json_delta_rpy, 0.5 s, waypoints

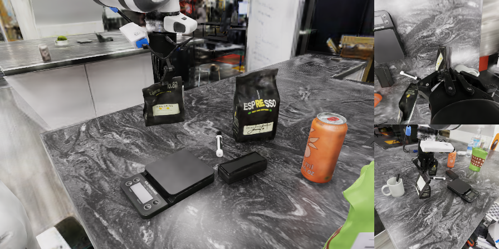R 501 156 154, 4 16 -99, 40 90 16, 7. Camera 36 -367 388, 65 60 -47, 66 -75 -3

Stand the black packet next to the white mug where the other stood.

{"arm": {"position": {"x": -38.4, "y": 79.4, "z": 0.7}, "rotation": {"roll": 0.7, "pitch": -1.4, "yaw": -1.1}, "grip": 0.01}}
